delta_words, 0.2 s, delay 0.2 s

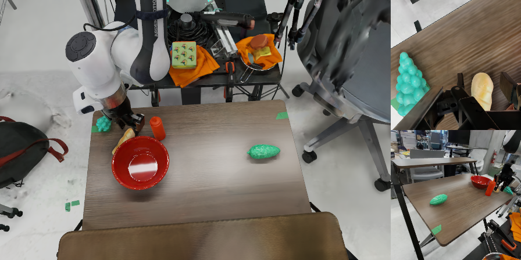R -194 789 403, 10 99 -4, 91 -11 -41, 50. Camera 816, 1 89 45, 100 -1 0

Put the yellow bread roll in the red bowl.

R left 2 down 9 near 10 tipnear 1 tipright 1
